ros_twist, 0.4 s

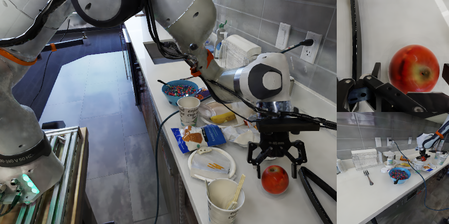R 667 -190 42, -9 -51 -86, -93 36 -12, 88. Camera 300 -542 560, 16 82 -55, 97 -22 -5

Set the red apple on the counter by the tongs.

twist: {linear: {x: 0.005, y: 0.031, z: 0.080}, angular: {x: 0.00, y: 0.00, z: 0.00}}
gripper: {position: 0.088}
